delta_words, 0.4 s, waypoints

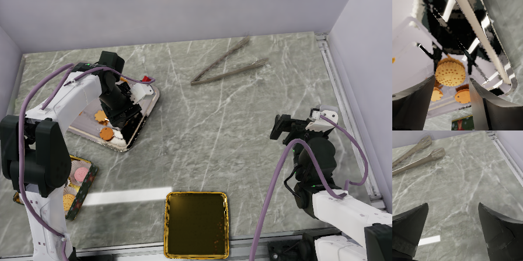R 264 672 317, 9 18 98, 99 8 -11, 83. L -264 766 377, 12 99 9, 50 2 -87, 59. Camera 790, -2 92 39, 100 2 0

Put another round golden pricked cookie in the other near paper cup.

R tipaway 0 L right 3 down 6 away 4 tipaway 0 close 1
